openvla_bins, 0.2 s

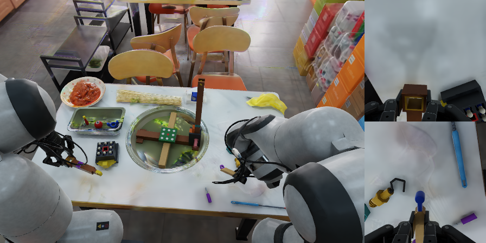R 218 212 958, -29 50 82, -43 70 -57, 16. L -462 163 978, 24 68 69, 37 -72 59, 37. Camera 952, 0 -63 -78

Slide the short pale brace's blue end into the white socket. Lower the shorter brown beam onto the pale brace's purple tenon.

127 125 124 131 114 120 0 140 113 123 125 128 133 0
